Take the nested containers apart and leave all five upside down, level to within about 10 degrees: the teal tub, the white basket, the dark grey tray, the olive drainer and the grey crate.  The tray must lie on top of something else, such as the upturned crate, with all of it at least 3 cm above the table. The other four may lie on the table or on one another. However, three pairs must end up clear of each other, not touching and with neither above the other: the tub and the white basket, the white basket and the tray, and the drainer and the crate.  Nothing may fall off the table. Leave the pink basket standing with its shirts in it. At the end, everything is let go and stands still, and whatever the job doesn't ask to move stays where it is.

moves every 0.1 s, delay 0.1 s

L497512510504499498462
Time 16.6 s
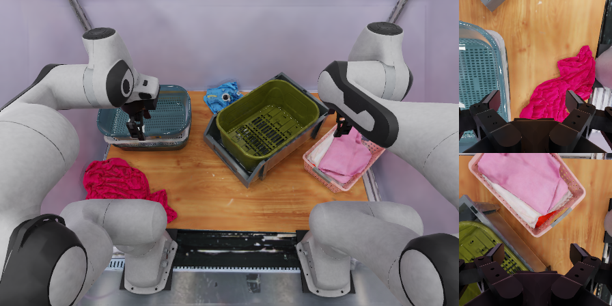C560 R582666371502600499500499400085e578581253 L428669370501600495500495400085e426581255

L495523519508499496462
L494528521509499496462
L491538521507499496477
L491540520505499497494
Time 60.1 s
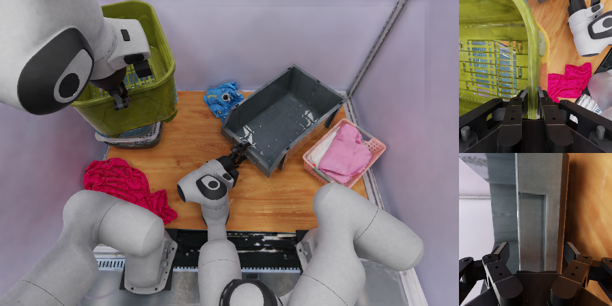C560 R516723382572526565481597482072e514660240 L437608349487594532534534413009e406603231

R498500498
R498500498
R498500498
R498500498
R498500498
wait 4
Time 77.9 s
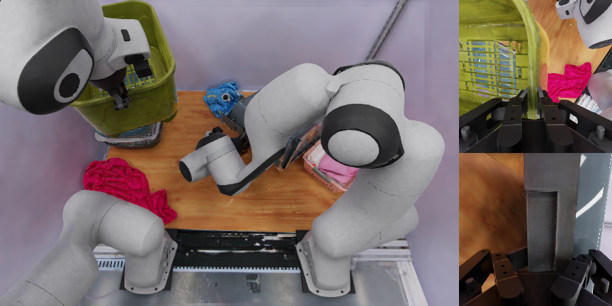C560 R521699381566541563530409528007e554583318 L437608349487594532534534413009e406602231

R497503507507497492493
R497502507507496492493
R497502507507496493493
R497501507507496493493
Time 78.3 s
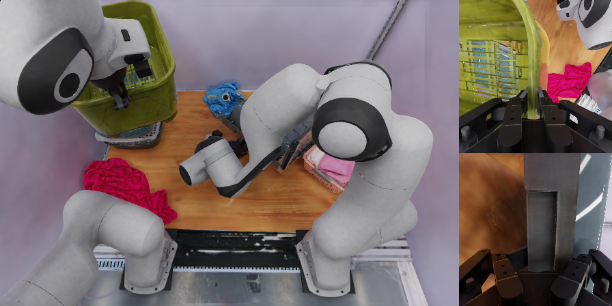C560 R521702381567538563528408526007e553585322 L437608349487594532534534413009e406602231

R497498507506496493493
R496496507506497494493
R496495506505497494493
R496494506505497494493
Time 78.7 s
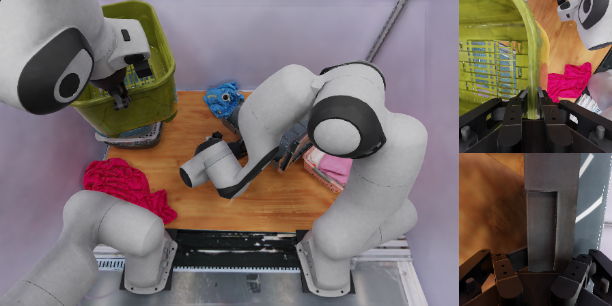C560 R521703381568537564527407525007e551587324 L437608349487594532534534413009e406602231

R497494506505496494493
R497493505505496495493
R498492505505497495493
R501489503504499496493
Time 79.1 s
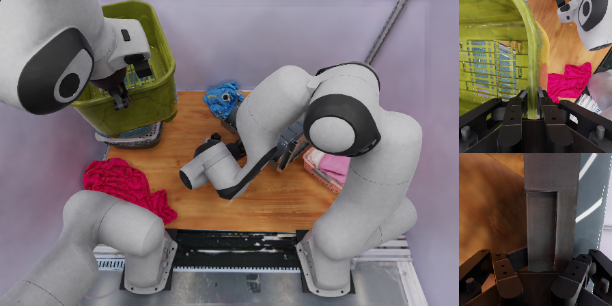C560 R520705382566535566524406525007e550588325 L437608349487594532534534413009e406602231

R503488503504500497493
R504489502503501498493
R504492502
R503495501
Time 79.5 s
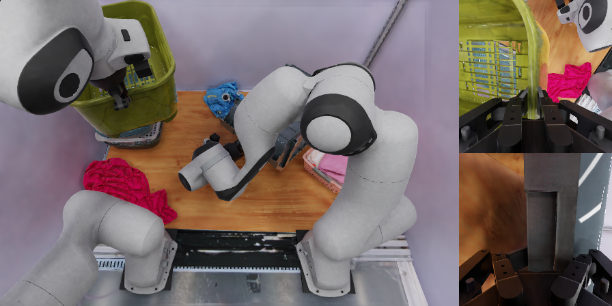C560 R520702383567531567521405522007e549589326 L437608349487594532534534413009e406602231

R502497500
R501498499
R501498499
R501498499
R501498499
R501498499
R501498499
R501499499
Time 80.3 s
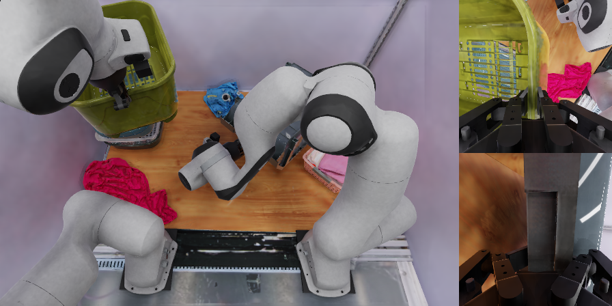C560 R520702383568530567522405521007e549589326 L437608349487594532534534413009e406602231

R501500498
R501501498
R501501498
R501501499
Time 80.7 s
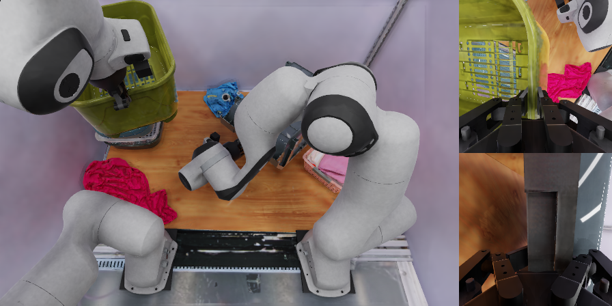C560 R520701383567530567521405521007e549588325 L437608349487594532534534413009e406602231

hold
hold
hold
hold
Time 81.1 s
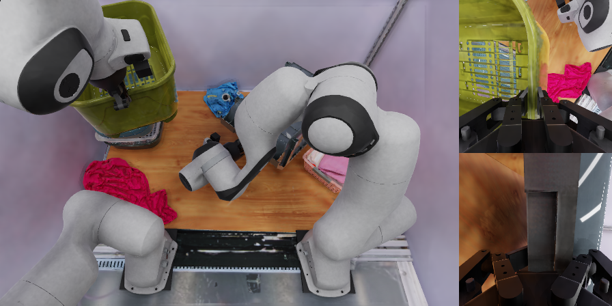C560 R520701383567530568522405521007e549588325 L437608349487594532534534413009e406602231

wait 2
R502510499
R503518499
R504527499
R504534499
R502537499
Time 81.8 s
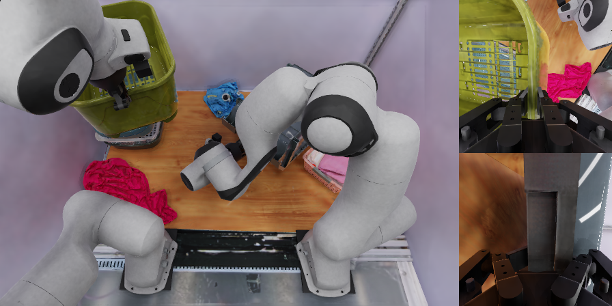C560 R522704383568531567522405522007e549589326 L437608349487594532534534413009e406602231

R499537500
R497534501
R495526502
R494525502
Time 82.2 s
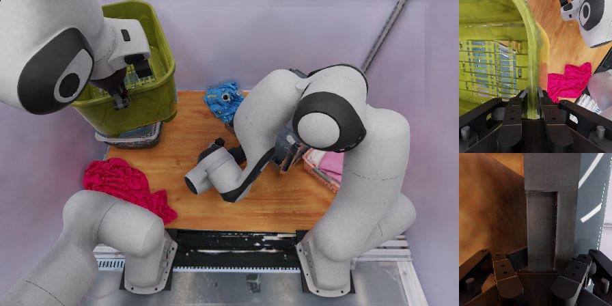C560 R524710382568530567522405521007e547592329 L437608349487594532534534413009e406602231

R494525501
R494527501
R494529500
R494531500
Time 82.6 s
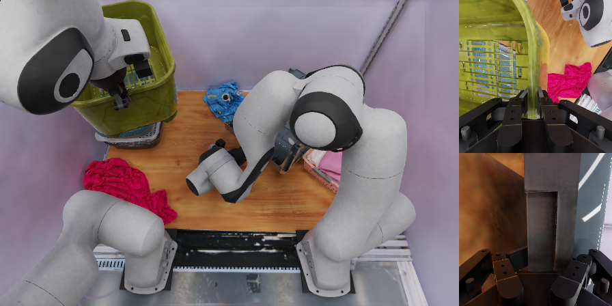C560 R525711383568529568521404520007e546593330 L437608349487594532534534413009e406602231

R493532500
R493530500
R492529500
R492527499498500502493
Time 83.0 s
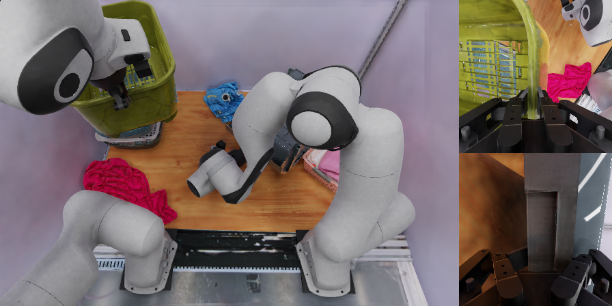C560 R525713383568528568520404520007e545594331 L437608349487594532534534413009e406602231

R492527499497500502493
R492526499497500502493
R492526499497500502493
R492526499497500502493
R494524498498500502493
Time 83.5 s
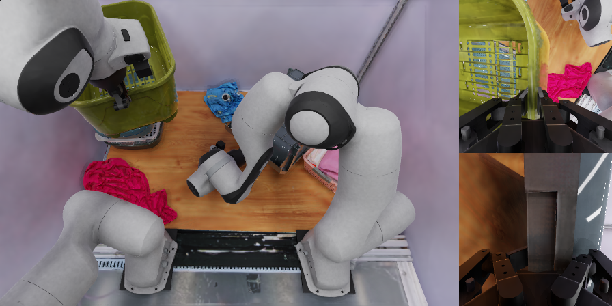C560 R524714384568528568520404520007e545596333 L437608349487594532534534413009e406602231

R496520496
R498514495
R499507496
R500504496
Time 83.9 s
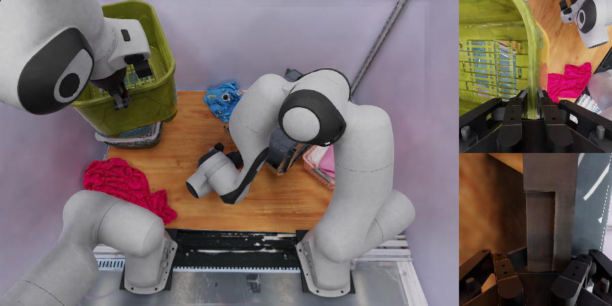C560 R523718384568529568520404520007e543599335 L437608349487594532534534413009e406602231

R500504496
R500504496
R500504496
R500504496
R500504496
R500504496
R500504496
R500504496
R500504496
R499508492492500507540
R498512488487499513540
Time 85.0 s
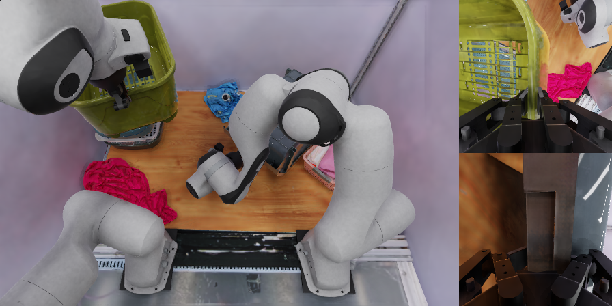C560 R523718384567529568521404520007e545598335 L437608349487594532534534413009e406602231

R496515485481499519540
R498512482477500521529
R499509482475499520516
R499505482476499519500
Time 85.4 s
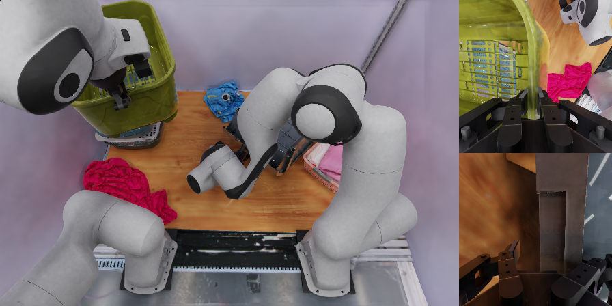C560 R519723381558553562539415535049e551592332 L437608349487594532534534413009e406602231

R499504482476497519500
R499505482475496519500
R500502482477495516500
R500500483479493514500
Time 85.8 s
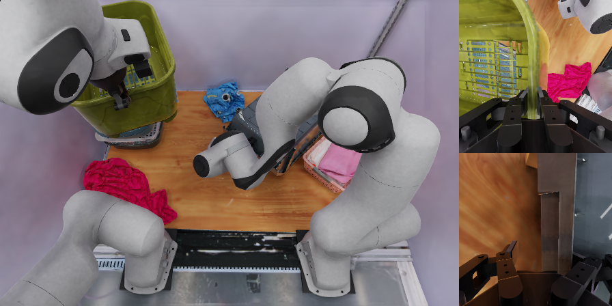C560 R517722379547571553552430549049e559585324 L437608349487594532534534413009e406602231

R502493484483491510500
R503487486486490506500
R505475488490490503500
R508463491494491499500
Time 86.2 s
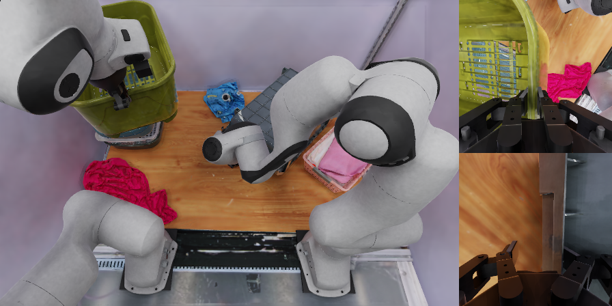C560 R514720376533585542558447562049e564579313 L437608349487594532534534413009e406602231

R511451491501494498500
R516441491507497497500
R519451494509499497500
R520465496508499496500
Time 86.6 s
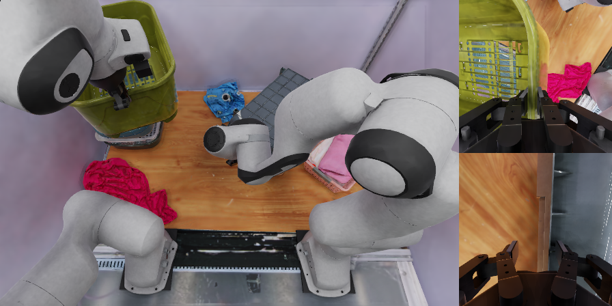C560 R512708374529586542557449565049e564575299 L437608349487594532534534413009e406602231

R520480496505499496500
R518492497501500496500
R516497497499500497500
R514497498499500497500
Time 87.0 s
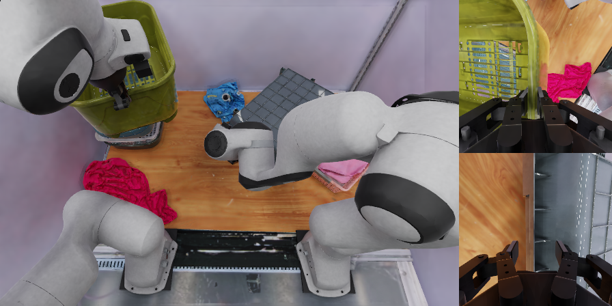C560 R514704373530583546556445562049e563575287 L437608349487594532534534413009e406602231

R512496500499499497500
R510494502
R507495502
R504496502
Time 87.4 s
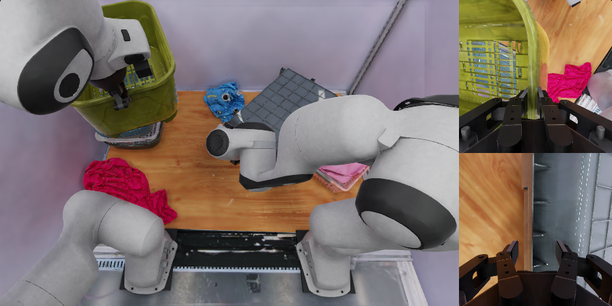C560 R517704372531583545554445563049e563575286 L437608349487594532534534413009e406602231

hold
hold
R498502499
R498502499
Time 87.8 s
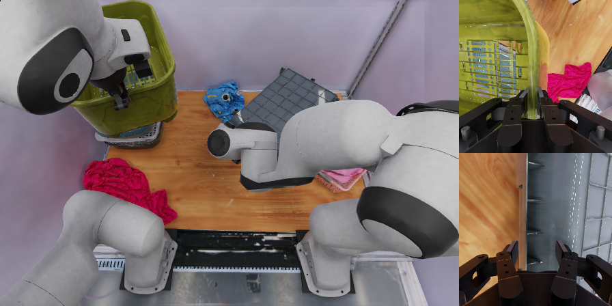C560 R518703373532583547554444563049e563575284 L437608349487594532534534413009e406602231

R498502499
R498502499
R498502499
R498502499
R499502499
R499502499
R490495489502494497485 L504499499493499497491
R482487480504487494485 L507499498485497495491
R482487480504487494487 L507499498485497495491
R481479475507484492500 L508497500480496493491
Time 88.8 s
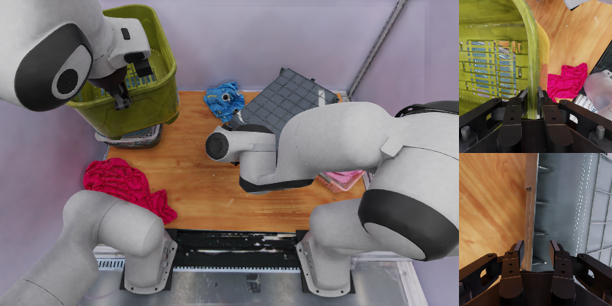C560 R513703369529582549547443568034e564575281 L439608347490596526536528411009e406600233

R483473474510482490500 L509496502477496492491
R490475480509486491500 L507496501481496493491
R489471477510485490500 L508495501479496493491
R488469476511483489500 L509494499477496493491
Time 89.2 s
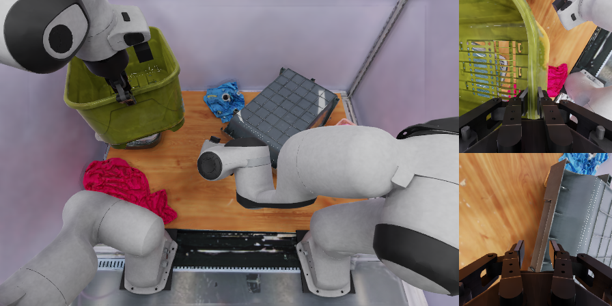C560 R507698362525578557532438572034e565576273 L441608348496599509539510409009e409592240

R491474481509487490500 L508495497481497494491
R489473478510486490500 L508494497479496493491
R487471475511484490500 L509494497478496493491
R490475480509487491500 L508494496481496494491
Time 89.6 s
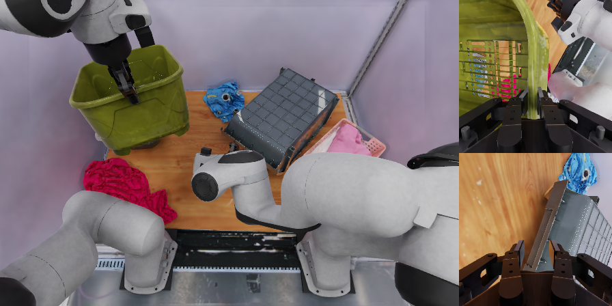C560 R501693355521573565514432572034e569577265 L443608348503600492542491410009e411586249

R489472475510486492500 L508494496480497494491
R489470473510486493500 L509494496480497493491
R489470472510486494500 L509494495480497493491
R489467469511486495500 L509495495480497493491
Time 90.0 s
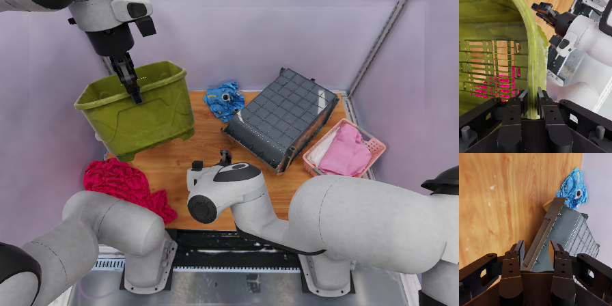C560 R495687347514568572499428569034e575579258 L446608347509597476543475413008e413582256

R490466467511486496500 L509497495479497493491
R490464465511486496500e542514474 L510498494479497493491
R495470474509490497500e535511481 L508497495483498495491
R496470474509491498500 L509498495483498494491
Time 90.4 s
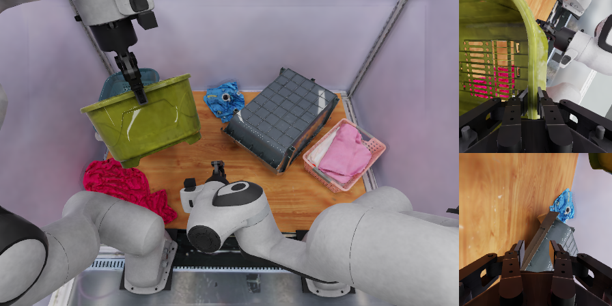C560 R490680336504562578486423562034e583582252 L448608347516591462542459419008e414579263

R495470473508490499500 L510499493482499494491
R493468469508489499500 L512500491480499493491
R497472475507492499500 L509499492483499494491
R497470473508491500500 L511501493482499494491
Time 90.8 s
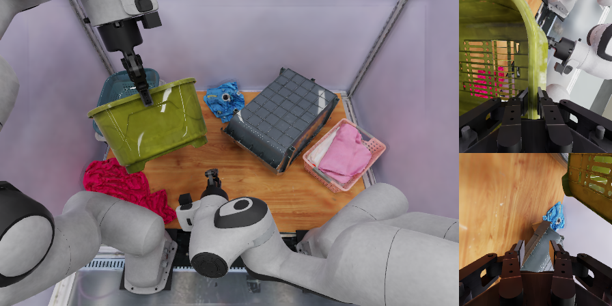C560 R486674327496559581479420557034e591584249 L451610347521585451540447425008e416577268

R495469472508491500500 L512502492482499493491
R493467468508489500500 L514504490480499492491
R496472474507492500500 L511503491482500493491
R495469473508491500500 L511505490481500493491
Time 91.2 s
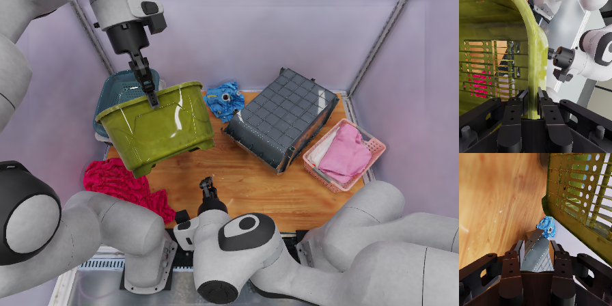C560 R483668318486555582472418550034e599587247 L455612347526577442537436432008e417575274

R493466471508491499500 L512506489480500493491
R491463467508489499500e527508504 L514507487479500491491
R493468473507492499500e522506505 L511505487482500493491
R494465473507491497500 L512506487481500492491
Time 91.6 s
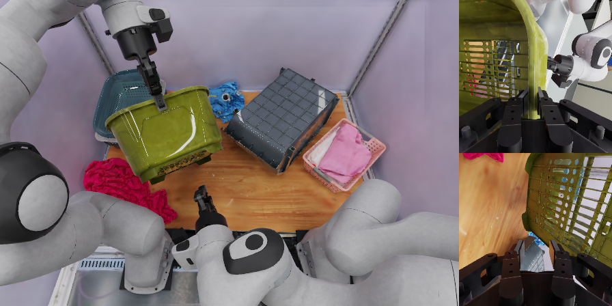C560 R480661309477551583466416542034e605589248 L459615347531568433533426441008e418574279

R495462474508489495500 L513506487480501491491
R494459473508488494500 L514505486478501490491
R496453473509486492500 L517508486475501488491
R499449474510485489500 L519510486472502487491
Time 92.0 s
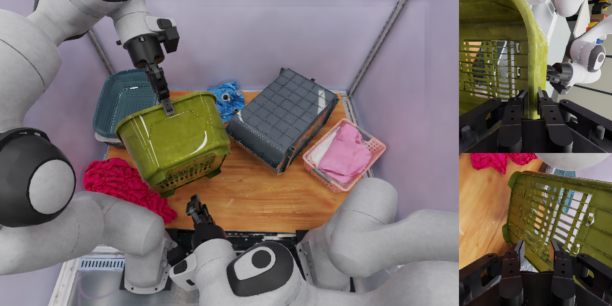C560 R477654300470549582456417534034e610589250 L463618345535556425528417452008e419574284

R501458482509488491500 L515507487476502489491
R504456485509488489500 L515508487475502488491
R505455487510487487500 L516508487474502486491
R506451486511486484500 L517508486471502484491
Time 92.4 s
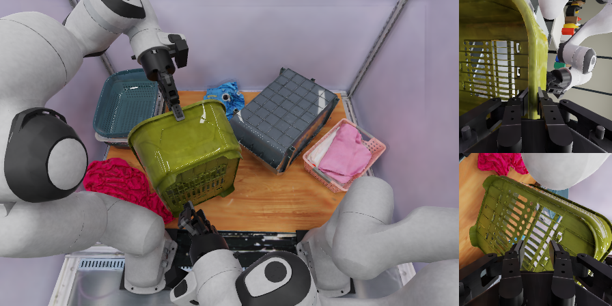C560 R476645295464549579443421523034e616590254 L468623345539540417522409466008e421573291

R506447485511485483500 L516510486469502483491
R506445484511484482500 L514512486468502482491
R506447484510485483500 L512511487468501482491
R506459490508490488500 L508505488474501485491
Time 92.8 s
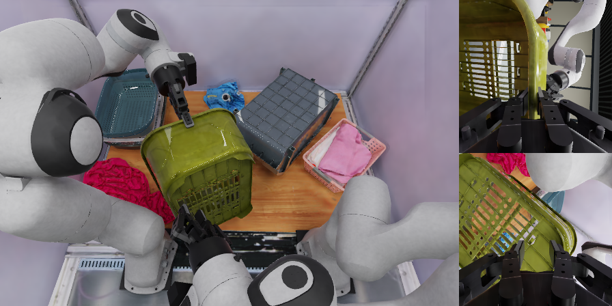C560 R477632289459550577427432505034e620590260 L473629343542516411510401487008e424574300

R505473495506495493500 L506504489474501485491
R505484500505499497500 L505503488473501485491
R504491503504501499500 L503497489478501487491
R504492504503502500500 L503499489477500487491
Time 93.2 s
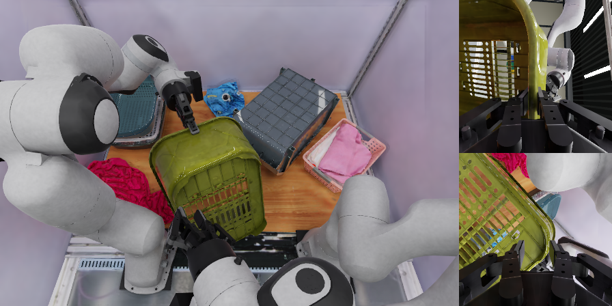C560 R477626287457551575421438496034e622590263 L475634342543495410500400506008e427575310

R504492504503502500500 L503499490477500487491
R504492504503502500500 L503497490477500487491
R503492503503501501500 L502494491480501488491
R502492501503501501500 L502494492482501489491
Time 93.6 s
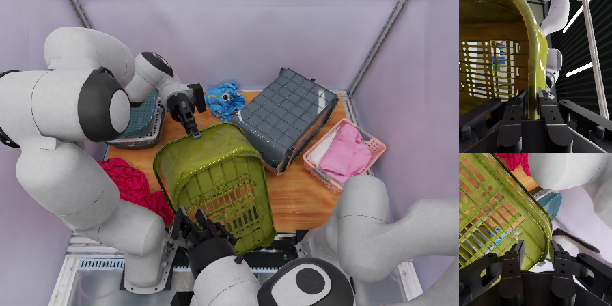C560 R478625287458550576421439497034e622590263 L477639340543478413492403521009e430578317

R501494501 L502493493483501489491
R500496501 L502492492482501489491
R500499500 L502493492482500489491
L502494492481500489491
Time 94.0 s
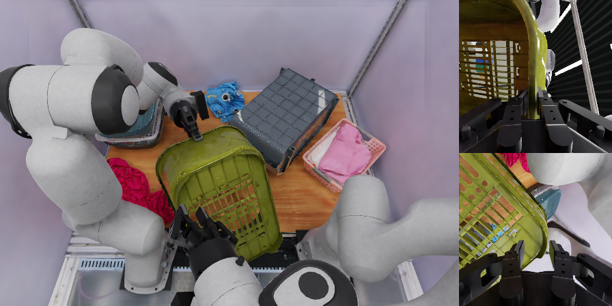C560 R478623287458548577421439495034e622590263 L477641340542469415487405529009e432580323

L501492493483500490491
L500489494486501492491
L499486495488501493491
L499484495490501494491
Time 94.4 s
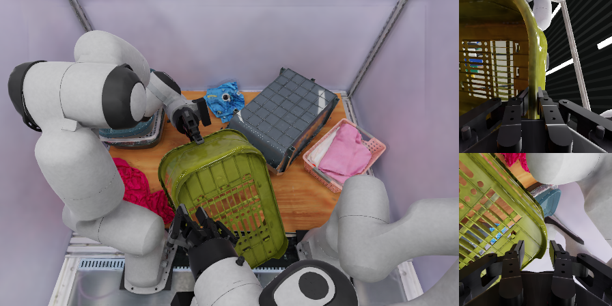C560 R478623287458548577421439496034e622590264 L478643339541462417484408535009e433582326

L499483495491501494491
L499483495491501494491
L499486495492501495491
L499491496494500496490
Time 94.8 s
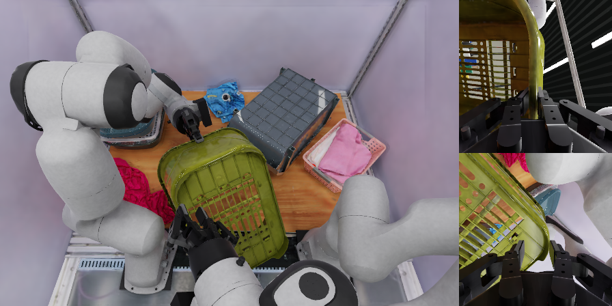C560 R478623287458548577421438496034e622590264 L478640339539456419481410539010e434582326

L499496498496500498490
hold
hold
L499501502
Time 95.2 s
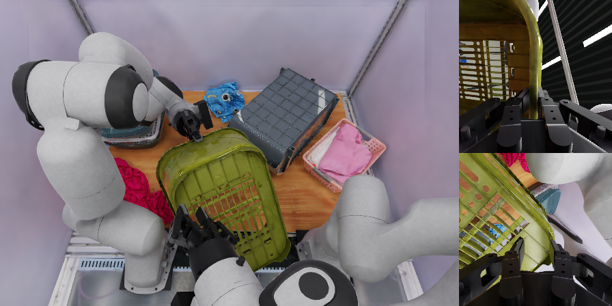C560 R478624287458548577421438496034e622590264 L478639338538453421480412543010e434582327

hold
hold
hold
hold
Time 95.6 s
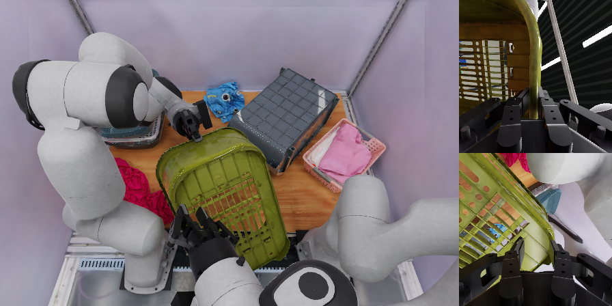C560 R478624287458548577421438496034e622590264 L478639338539452421479412543010e434582327

hold
hold
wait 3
R496508506499500499500 L497510506502500501490
R492515513498500499500 L495520512503499501490
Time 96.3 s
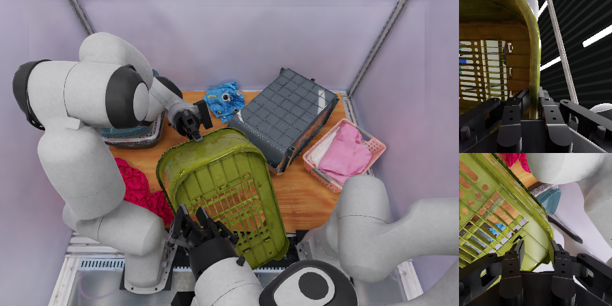C560 R479624288459548577421439496034e622590264 L478639338538453421479412543011e435583328

R489523518496500498500 L492530517504499502490
R485527522495499498500 L490538519504500503490
R482529525494500498500 L487541520505501503490
R481528525494500498500 L485542520505501503490
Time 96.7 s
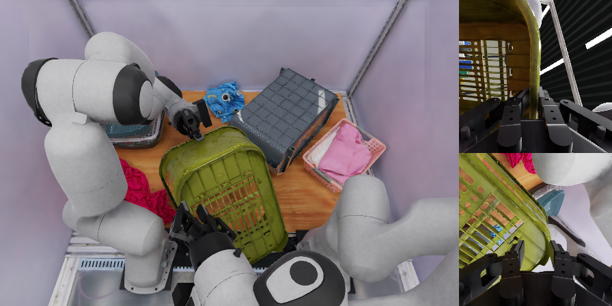C560 R477630292460551576420440498034e620588264 L477646343541456420479410539011e436586332

R481528525494500498500 L486538517504501503490
R481528524495500498500 L486534513504502503490
R482527523495500498500 L488529507503502502490
R484524521495500498500 L489524502503503501490
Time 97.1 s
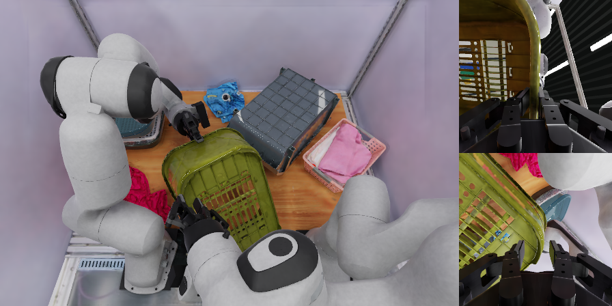C560 R474637298461554575419441500034e616586264 L476654347543458420481409537011e437590339

R486519517495500499500 L491519499502503501490
R487515516496499500500 L491513498502503501490
R487511514 L491508497502503501490
R488509514 L491506497503503500490
